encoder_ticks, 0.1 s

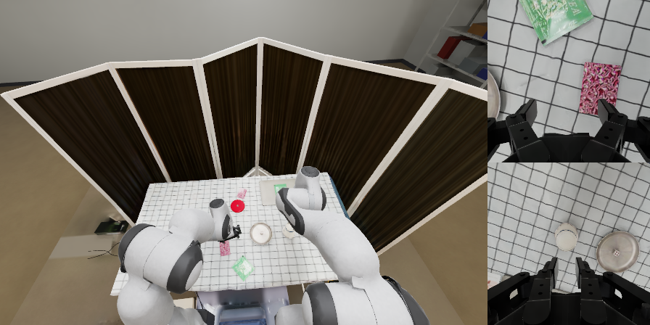R joints 1 -15 -5 -142 -1 127 111, 442 -273 257, 0 0 -100, -37 93 0, 22. L joints -40 9 16 -148 -26 151 116, 381 70 66, -12 -12 -98, -31 95 -8, 72. Camera -40 -45 1158, 68 3 -73, 2 -100 -3
2062,1880,1995,433,2034,3494,3309,22,1594,2154,2226,362,1757,3769,3371,72

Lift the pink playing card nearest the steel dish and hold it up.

2062,1880,1995,433,2034,3494,3309,22,1581,2141,2243,321,1829,3825,3344,72
